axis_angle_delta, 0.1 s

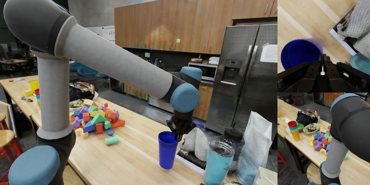R 401 -317 175, -3 5 -100, 49 -87 -6, 3. Camera -145 -393 562, 84 42 -33, 46 -89 2

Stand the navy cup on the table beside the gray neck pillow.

position: -1.1 -0.6 -0.4; rotation: -0.29 0.95 0.06 0.2; gripper: 0.0
